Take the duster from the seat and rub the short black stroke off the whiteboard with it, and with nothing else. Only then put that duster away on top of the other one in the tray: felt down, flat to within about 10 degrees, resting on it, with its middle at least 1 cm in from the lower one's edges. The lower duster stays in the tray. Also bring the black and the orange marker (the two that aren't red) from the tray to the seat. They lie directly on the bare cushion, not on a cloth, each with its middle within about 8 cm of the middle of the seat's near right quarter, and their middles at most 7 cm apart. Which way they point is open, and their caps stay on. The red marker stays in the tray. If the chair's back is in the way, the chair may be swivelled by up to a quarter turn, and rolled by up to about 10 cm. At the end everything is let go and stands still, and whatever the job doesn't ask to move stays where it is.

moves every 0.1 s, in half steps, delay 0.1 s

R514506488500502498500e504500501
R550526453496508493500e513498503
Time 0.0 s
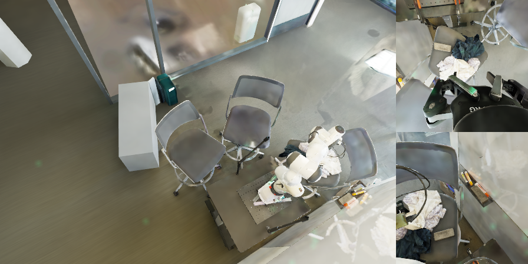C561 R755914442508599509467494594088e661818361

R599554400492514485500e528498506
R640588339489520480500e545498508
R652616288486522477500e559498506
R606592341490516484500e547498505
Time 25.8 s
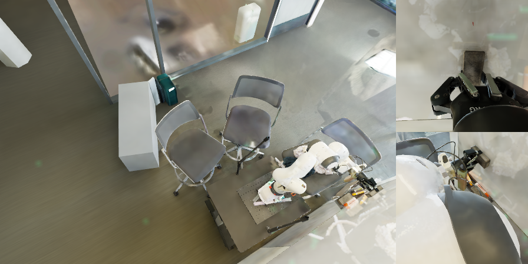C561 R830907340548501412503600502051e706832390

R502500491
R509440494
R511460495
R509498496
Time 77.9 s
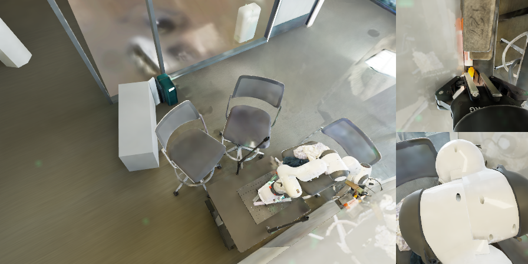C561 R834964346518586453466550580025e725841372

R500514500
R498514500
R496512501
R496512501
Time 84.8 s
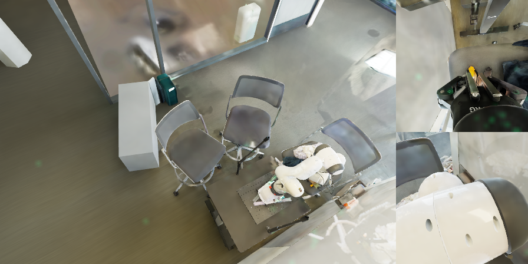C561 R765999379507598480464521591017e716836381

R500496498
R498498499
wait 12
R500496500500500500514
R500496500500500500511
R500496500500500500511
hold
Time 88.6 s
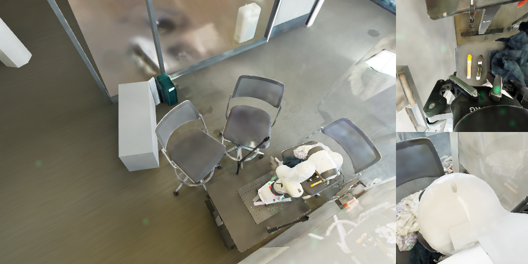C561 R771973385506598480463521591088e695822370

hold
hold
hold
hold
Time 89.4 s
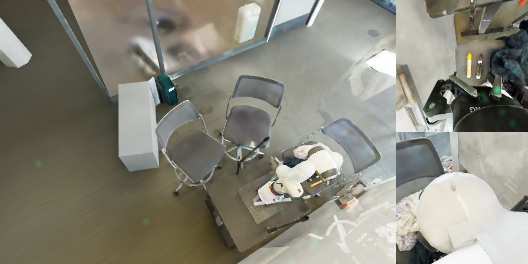C561 R771973385507598480463521591088e696823370

hold
hold
hold
hold
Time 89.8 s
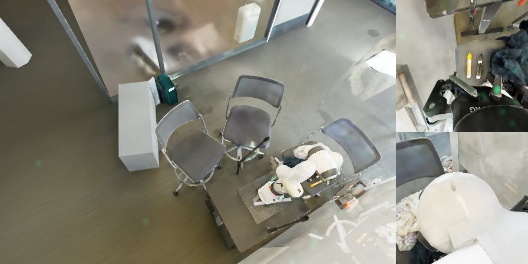C561 R771973385507598480463521591088e696823370

hold
hold
hold
hold
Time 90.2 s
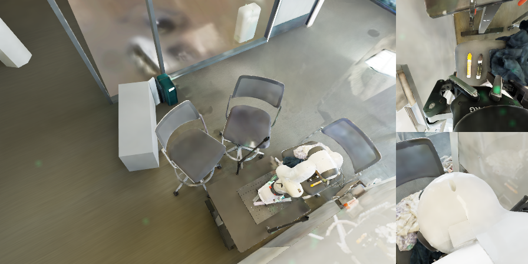C561 R771973385507598480463521591088e696823370

done
